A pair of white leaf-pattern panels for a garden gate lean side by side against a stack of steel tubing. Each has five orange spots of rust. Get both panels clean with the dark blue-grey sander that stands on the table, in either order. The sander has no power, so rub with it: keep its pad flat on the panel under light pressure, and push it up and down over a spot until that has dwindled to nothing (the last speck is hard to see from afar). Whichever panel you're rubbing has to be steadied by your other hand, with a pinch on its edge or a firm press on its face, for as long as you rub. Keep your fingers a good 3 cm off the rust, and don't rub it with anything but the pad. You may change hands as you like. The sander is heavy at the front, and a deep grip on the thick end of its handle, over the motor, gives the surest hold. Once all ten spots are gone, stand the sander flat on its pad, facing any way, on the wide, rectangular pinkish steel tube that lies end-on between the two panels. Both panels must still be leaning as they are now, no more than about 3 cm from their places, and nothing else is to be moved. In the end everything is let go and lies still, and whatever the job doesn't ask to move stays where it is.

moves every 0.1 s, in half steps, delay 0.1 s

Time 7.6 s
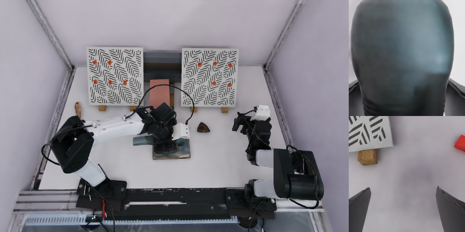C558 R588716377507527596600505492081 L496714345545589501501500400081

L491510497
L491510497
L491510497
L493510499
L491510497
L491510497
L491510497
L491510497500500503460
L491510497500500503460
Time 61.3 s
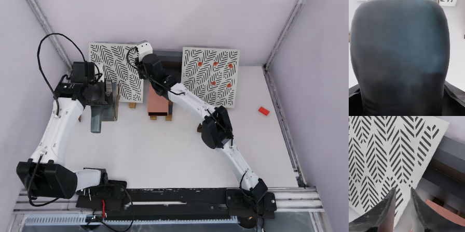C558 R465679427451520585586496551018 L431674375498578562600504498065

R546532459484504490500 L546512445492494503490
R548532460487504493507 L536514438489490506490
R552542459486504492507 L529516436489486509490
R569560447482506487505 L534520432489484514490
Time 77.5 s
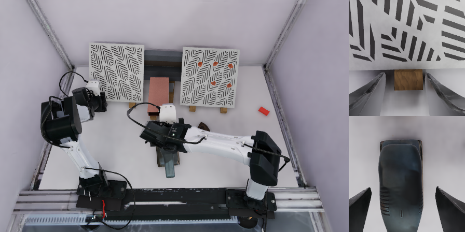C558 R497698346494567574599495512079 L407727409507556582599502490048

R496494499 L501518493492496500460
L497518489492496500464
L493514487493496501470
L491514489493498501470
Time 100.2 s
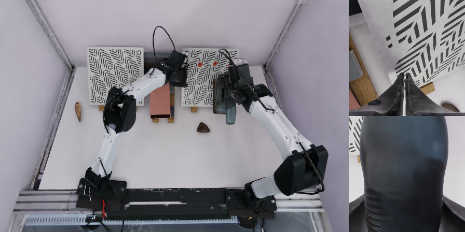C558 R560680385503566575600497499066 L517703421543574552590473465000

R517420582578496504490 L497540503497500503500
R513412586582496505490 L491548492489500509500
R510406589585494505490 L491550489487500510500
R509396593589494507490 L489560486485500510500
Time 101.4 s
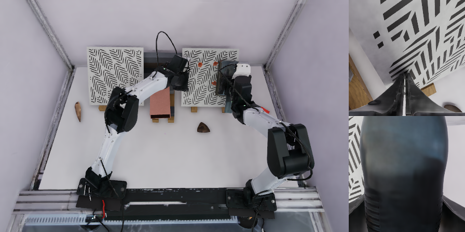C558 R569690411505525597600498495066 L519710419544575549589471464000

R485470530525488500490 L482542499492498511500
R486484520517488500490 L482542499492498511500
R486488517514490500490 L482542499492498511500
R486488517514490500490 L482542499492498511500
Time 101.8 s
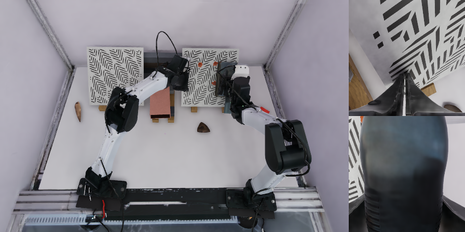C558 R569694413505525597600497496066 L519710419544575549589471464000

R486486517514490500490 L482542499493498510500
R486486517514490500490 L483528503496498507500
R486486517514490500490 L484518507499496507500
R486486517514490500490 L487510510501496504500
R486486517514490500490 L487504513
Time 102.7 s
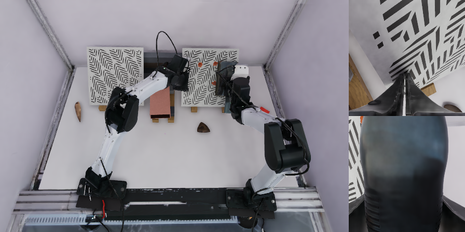C558 R569694414504523597600496497066 L519710419544575549589471464000

R486482511511492503490 L492476523510496499500
R487480510513494504490 L492478523508496500500
R485480510511494503490 L492478523508496500500
R487480510511494503490 L492478523508496500500
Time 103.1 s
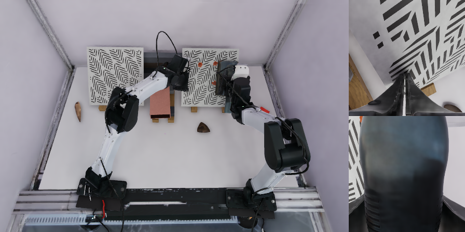C558 R569694414504523597600496497066 L519710419544575549589471464000

R489480509511496503490 L492478523508496500500
R489480509511496503490 L493478521508496500500
R490480507511496503490 L493478521508496500500
R490480507510496504490 L493480518507496499500
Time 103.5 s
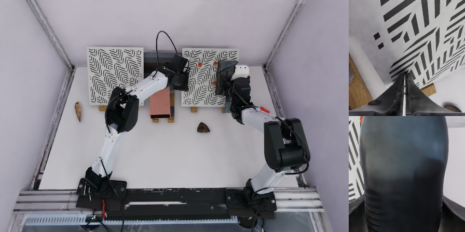C558 R569694415503522597600496497066 L519709419544575549589472464000

R490480507510496504490 L494484514506498497500
R490480507509496503490 L496488510
R490480507509496503490 L496490507
R490480507509496503490 L497490506
R490480507510496504490 L497490506
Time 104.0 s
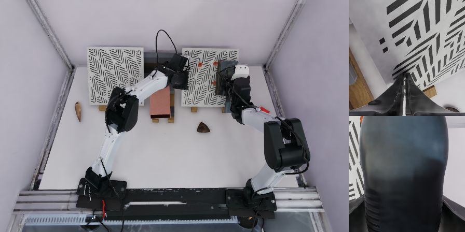C558 R569694415503522597600496497066 L518708420543575551589472465000

R490480507509496503490 L497490506
R490480507510496501490 L497492506
R490482507509496503490 L497492506
R492482506509496503490 L499492504
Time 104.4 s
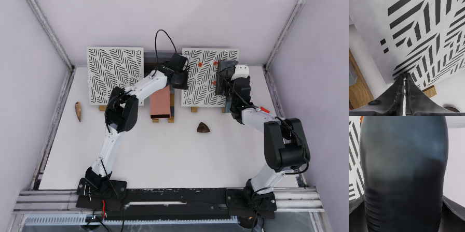C558 R569694415503522597600496497066 L518708421544574551589472464000

R492480506509496503490 L499494504
R492482506509496503490 L499494501
R492482506509496503490 L499496501
R492482506509498503490
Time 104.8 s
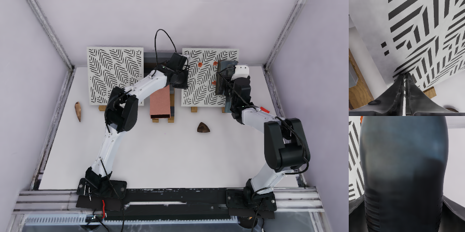C558 R569694415503522597600496498066 L519707421544573552589472464000

R492482506509498503490
R493482507509498503490 L497500497
R493482507509498503490 L497502494
R493482507509498503490 L497502494
R493482507509498503490 L497502494
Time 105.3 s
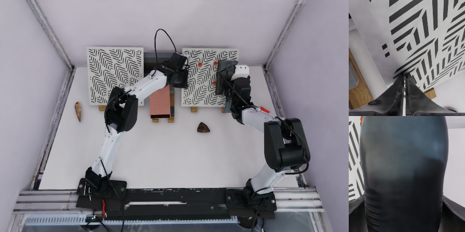C558 R569694415503522598600496498066 L519707422544573553589472464000

R493482507509498503490 L499502496
R493482507509498503490 L499502496
R492474509511498503490 L494530486492500506500
R492468511514498506490 L490560479486502511500
R492464511517498506490 L487574473483502514500
R492450517521498507490 L487578473482502513500
R492436520524498507490 L487582470480502514500
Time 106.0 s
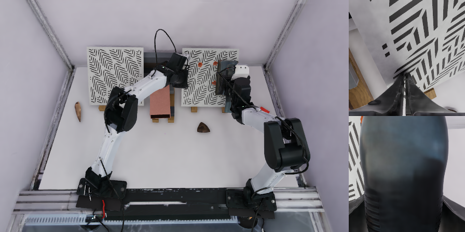C558 R569694415503522598600496498066 L518707422545572553589472464000

R492436523524498507490 L487580470480502514500
R492436523524498507490 L487580470480502514500
R493434524524498507490 L487580470480502514500
R492434526524498507490 L487580470480502514500
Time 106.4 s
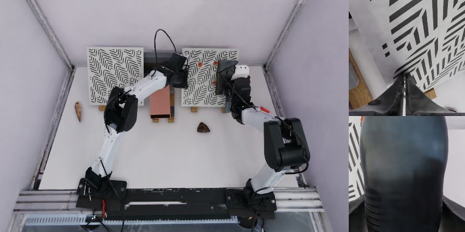C558 R569694415503521598600496498066 L518707422545572553589472464000

R493434527524498507490 L487580470480502514500
R492432528523498506490 L487580470480502514500
R493432530523498506490 L487580470480502514500
R492430531521498507490 L487580470479502516500
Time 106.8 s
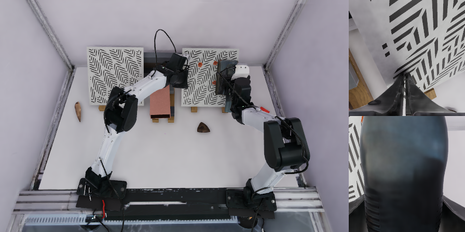C558 R569694415502521598600496498066 L518707422545572553589472464000

R493430533523498508490 L487580470479502516500
R492428534523500508490 L487580470479502516500
R492428534523500508490 L487578470480502514500
R493428533521500507490 L489574472482502513500
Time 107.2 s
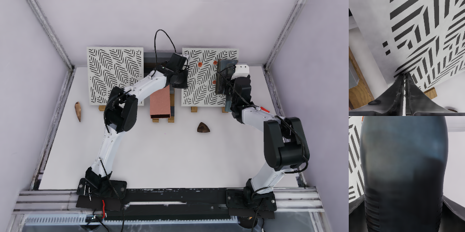C558 R569694416502521598600496499066 L518707422544573553589472464000

R493426533521500507490 L490572476482502513500
R493426533521500507490 L490570476483502511500
R493426533521500507490 L491568477483502511500
R495424531521502507490 L491566480486500511500
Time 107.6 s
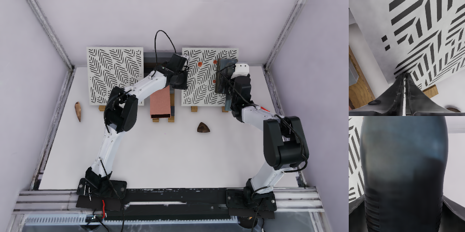C558 R569693417501521598600496499066 L518708421544574552589472464000

R495424531521502507490 L491562480486500511500
R495424531521502507490 L491560483486500511500
R495424528523502506490 L491560483487500510500
R496426527523502506490 L491558483487500510500
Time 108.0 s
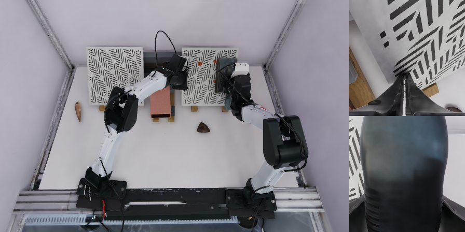C558 R569693418501521598600497500066 L518709420544574550589472464000

R496448518513502504490 L491556486487500510500
R494466514507502501490 L491556486487500510500
R493480510501502501490 L491556486487500510500
R493478510 L493556484487500510500
R494478511 L493556484487500510500
R494478511 L491556486489500511500
R494478511 L491556486487500510500
R494478511 L494544489492500509500
R493478510 L496534493493498507500
R494478511 L496528496494498506500
R493478510 L497522497496498504500
R493478510 L499518499497498503500
R493478510 L499512501500498503500
R494478511 L500506503
R494478511 L500502506501498501500
R493478510 L500500506
R493478510 L500502506
R494478511 L500502506
R494478511 L500502506
R493478510 L500502506
R493478510 L500502506
R493478510 L500502506
R493478510 L500502506
R493478510 L500502506
R493478510 L500502506
R494478511 L500502506
R494478511 L500502506
R493478510 L500502506
R493478510 L500502506
R494470511509498506490 L490530499496498507500
R496464513513494510490 L480558492490496513500
R496460513514492511490 L477568489489496514500
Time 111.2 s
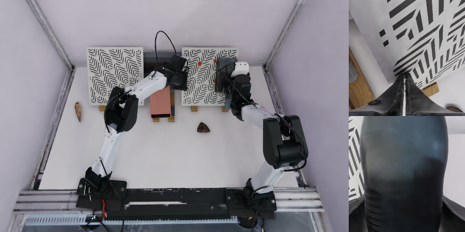C558 R569693418501521598600497500066 L518709420544575550589472464000

R493448516520494511490 L477566489489496514500
R493434518524496510490 L477566489489496514500
R492434520524498510490 L477566489489496514500
R493434521524498510490 L477566489489496514500
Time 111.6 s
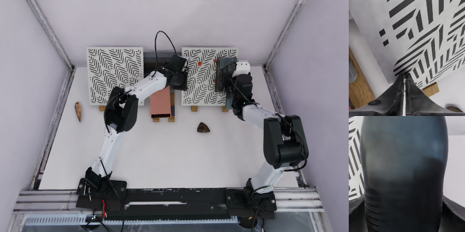C558 R569693419499521598600498502066 L518709420544574550589472464000

R492434523524498510490 L477566489489496514500
R493432524524498510490 L477566489489496514500
R492432526523500508490 L477566489489496514500
R492430526521500510490 L477566489489496514500
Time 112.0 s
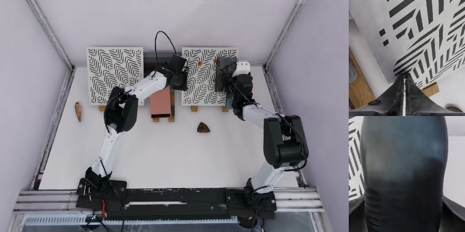C558 R569693419498520598600498502066 L518709420544574550589472464000

R492430526521500510490 L477564489489496514500
R492430526521500510490 L477566489487496516500
R487404513527502507490 L477566489487496516500
R482376502530506504490 L477566489487496516500
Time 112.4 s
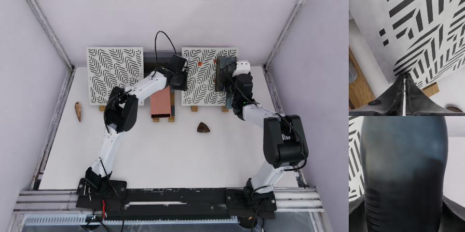C558 R569692419498520598600498503066 L518709420544574551589472464000

R482372499530506504490 L477566489487496516500
R477364492531506505490 L477564489489496514500
R479354482530508507490 L477566489489496514500
R493354487533510507490 L477566489487496516500
R510352493535514507490 L477566489487496516500
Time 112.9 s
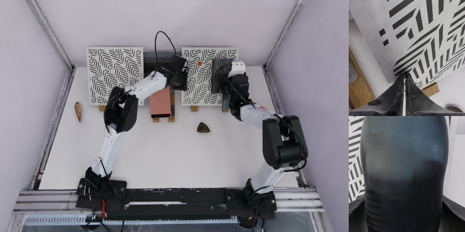C558 R563693417493523597600498508066 L518709420544574551589472464000

R528348503540520508490 L477564489487496516500
R544344510544526507490 L477564489487496516500
R548342511544526507490 L477564489489496514500
R548342511542526505490 L477564489489496514500
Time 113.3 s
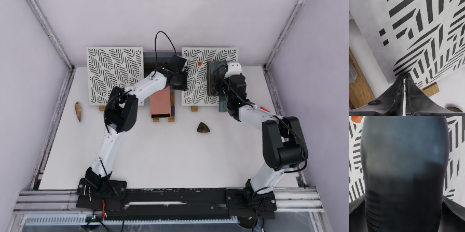C558 R559694415489526596599499512066 L518709420544574551589472464000

R548344511544526507490 L477566489487496516500
R545344517545526505490 L477566489487496516500
R541350521548524505490 L477564489487496516500
R516366521545524505490 L477564489487496516500
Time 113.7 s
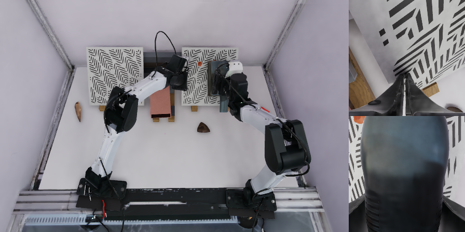C558 R559690414490526596599499511066 L518709420544574551589472464000

R489396517538522507490 L477564489489496514500
R456436513530518507490 L477564489489496514500
R428466510521512507490 L477564489487496516500
R411484510517506508490 L477566489487496516500
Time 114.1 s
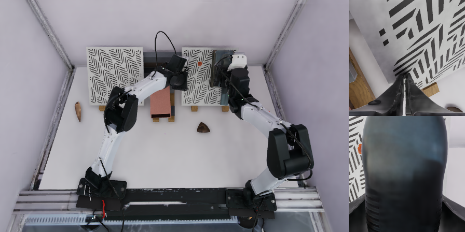C558 R559678415498516599600498502066 L518709420544574551589472464000

R414492516514506508490 L477566489487496516500
R438502529514510508490 L477564489489496514500
R463518540513514507490 L477564489489496514500
R488536544510516504490 L477564489487496516500
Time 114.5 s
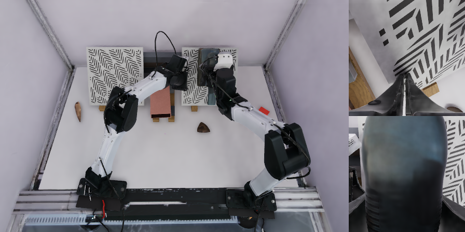C558 R544674414492514599600501508066 L518709420544574551589472464000

R497542545509516503490 L477566489487496516500
R505536544511516503490 L477564489487496516500
R505520544516514504490 L477564489489496514500
R503506542520512506490 L477564489489496514500
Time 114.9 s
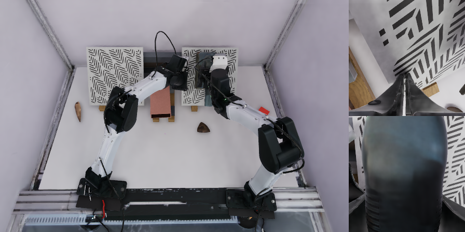C558 R542681416495519598600499506066 L518709420544574551589472464000

R503498542523512508490 L477564489487496516500
R503516537516512504490 L477566489487496516500
R506534531510512501490 L477566489487496516500
R509546528504512499490 L477564489489496514500
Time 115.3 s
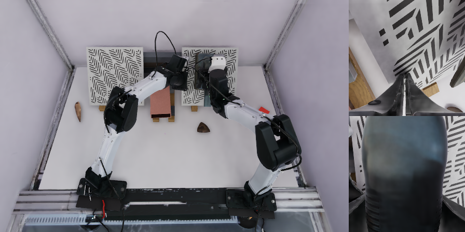C558 R542684417495520598600499506066 L518709420544574551589472464000

R510554524503512497490 L477564489489496514500
R511554523501512496490 L477564489487496516500
R513544521503512497490 L477566489487496516500
R511536520506512497490 L477566489487496516500
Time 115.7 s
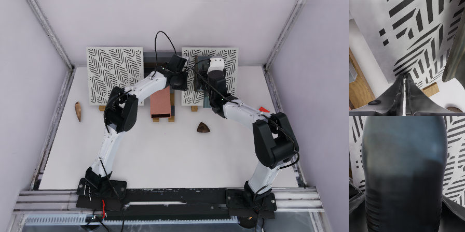C558 R542688417495523597600498506066 L518709420544574551589472464000

R511530520507512499490 L480556492490498513500
R511528520507512499490 L483550492492498511500
R511528520507512499490 L484546493492498511500
R511528520507512499490 L486540494493498510500
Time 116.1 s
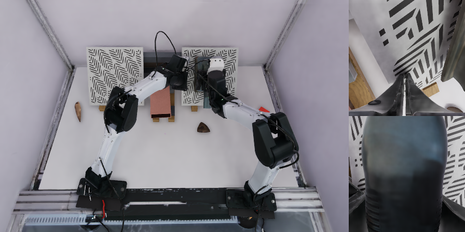C558 R542689417495523597600497505066 L518709420544574551589472464000

R511524520508512500490 L487534496494498509500
R507510518510508501490 L490528496496498507500
R506500517513506501490 L490526496496498507500
R506500514511506503490 L490526496496498507500
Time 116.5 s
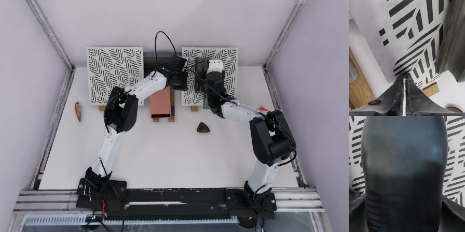C558 R543692418498524597600496503066 L518709420544574551589472464000

R506498511510504501490 L490526496496498507500
R506498508509504503490 L490526496496498507500
R506498506507502501490 L490526496496498507500
R506496506507502501490 L490526496496498507500
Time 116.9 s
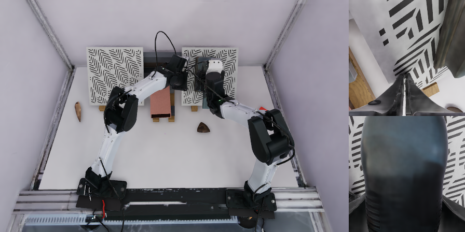C558 R542692419499522597600496502066 L518709420544574551589472464000

R507496504507502501490 L490526496496498507500
R507496504507502501490 L490526496496498507500
R506496503504502501490 L490526496496498507500
R506496503 L490526496496498507500
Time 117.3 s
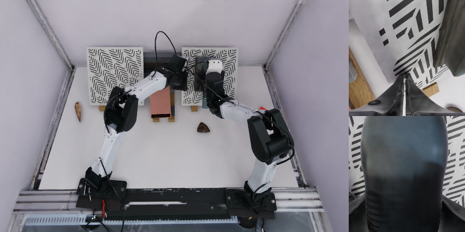C558 R542692420499522598600496502066 L518709420544574551589472464000

R506496503 L490526496496498507500
R506496503 L490526496496498507500
R506496503 L490526496496498507500
R506494503 L490526496496498507500
R504496501 L490526496496498507500
R504496501 L490526496496498507500
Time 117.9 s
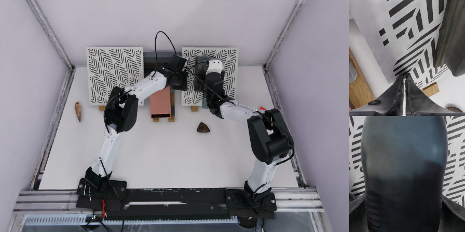C558 R542692420499521598600497502066 L518709420544574551589472464000

R504494501 L490526496496498507500
R504496501 L490526496496498507500
R504496501 L490526496496498507500
R501486504506504500490 L483548492492498511500
R499478507507504499490 L476568487489496514500
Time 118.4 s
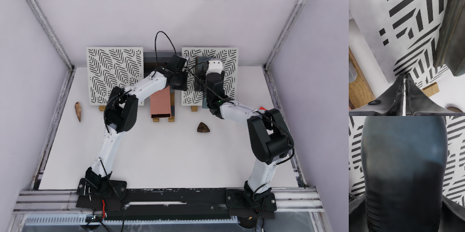C558 R542692420499521598600497502066 L518709420544574551589472464000

R500468511510504501490 L477568489489496514500
R499456516513506501490 L477568489489496514500
R500456517513506501490 L477566489487496516500
R499454518513506501490 L477566489487496516500
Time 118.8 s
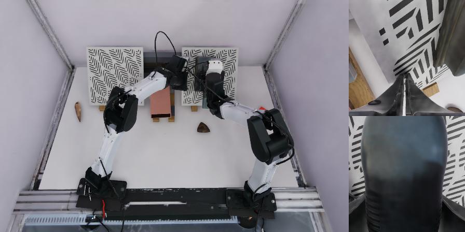C558 R542692420499521598600497502066 L518709420544574551589472464000

R499454521513504501490 L477566489487496516500
R500452523513504501490 L477566489487496516500
R499450524513506501490 L477566489487496516500
R500450525513504501490 L477566489487496516500
R499448527513504501490 L477566489489496514500
R500448528513504501490 L477566489487496516500
R499446530513504501490 L477566489487496516500
R500446531513504501490 L477566489487496516500
R500446531511504503490 L477566489487496516500
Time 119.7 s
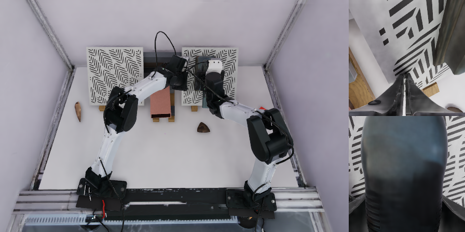C558 R542691420500520598600496501066 L518709420544574551589472464000

R500446531511504503490 L477566489487496516500
R500446531511504503490 L477566489489496514500
R500446531511504503490 L477566489489496514500
R507436530517498508490 L477566489487496516500
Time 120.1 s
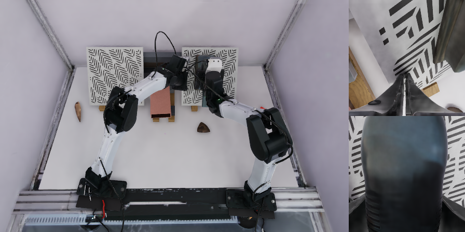C558 R542691421500520598600496501066 L518710420544574551589472464000

R514428531520494514490 L477566489487496516500
R513428530520494514490 L477566489487496516500
R512428531520494514490 L477566489489496514500
R509430528520498511490 L477564489489496514500
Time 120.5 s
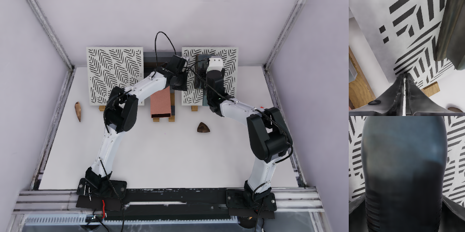C558 R543690423499519598600497502066 L518710420544574551589472464000

R507430527518498510490 L477564489489496514500
R507430527518500510490 L477564489489496514500
R506430528518500510490 L477564489489496514500
R507428530518500510490 L477564489489496514500
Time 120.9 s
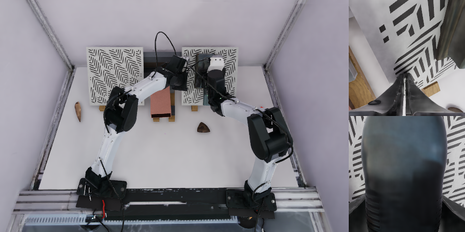C558 R543690423497519598600498503066 L518710420544574551589472464000

R506428531518500510490 L477564489489496514500
R507428532518500510490 L477564489489496514500
R506426534518500510490 L477564489489496514500
R506428531517500508490 L477564489489496514500
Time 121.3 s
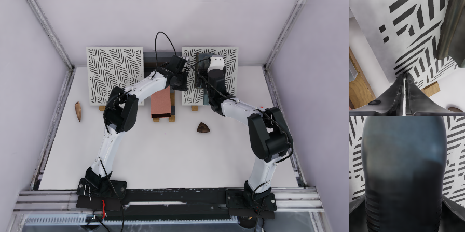C558 R543690423497518598600498503066 L518710420544574551589472464000

R506428531517500508490 L477564489489496514500
R503446525511502506490 L477564489489496514500
R500462520506502503490 L477564489489496514500
R499472518500502500490 L477564489489496514500
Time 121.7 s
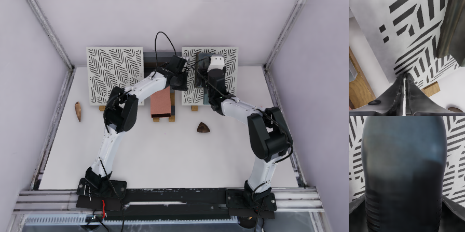C558 R543689424497518598600499503066 L518710420544574551589472464000

R499476516 L477564489489496514500
R499476516 L477564489489496514500
R499476516 L477564489489496514500
R499476516 L479556490490498513500
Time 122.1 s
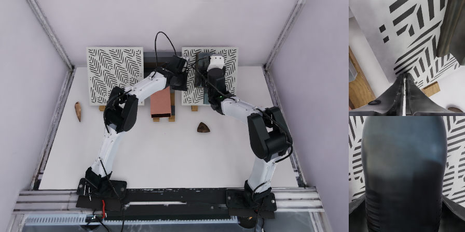C558 R543689424497519598600498503066 L518710420544574551589472464000

R499476516 L483550492490498510500
R500476514 L484544493490498510500
R500476514 L486538494492498509500
R499476513 L489532494493498507500
R499478513 L490528496494498506500
R499478513 L490524496494498506500
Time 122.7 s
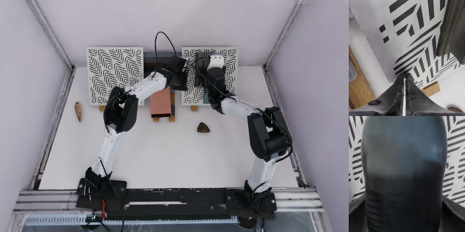C558 R543689424498520598600498503066 L518710420544574551589472464000

R500478511 L490524496494498506500
R499478510 L490524496494498506500
R500480508 L490524496494498506500
R500480508 L490526496494498506500
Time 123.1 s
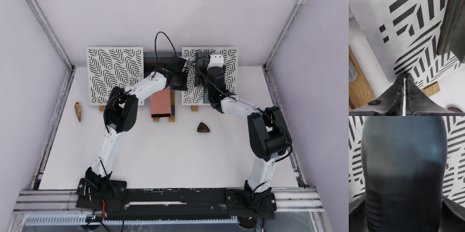C558 R543689425498520598600497503066 L518710420544574551589472464000

R500480508 L490526496494498506500
R499482507 L490524496494498506500
R499482507 L490524496494498506500
R500482506 L490526496494498506500
R500482506 L490526496494498506500
R500482506 L490526496494498506500
R500482506 L490526496494498506500
R500482506 L490526496494498506500
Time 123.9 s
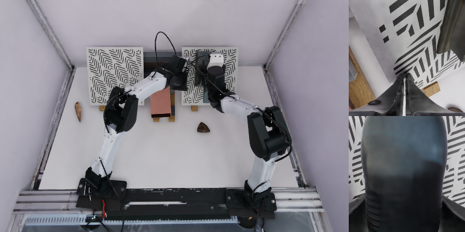C558 R543688425498520598600497503066 L518710420544574551589472464000

R499484504 L490524496494498506500
R500486503 L490524496494498506500
R500486503 L490524496494498506500
R500486503 L490526496494498506500
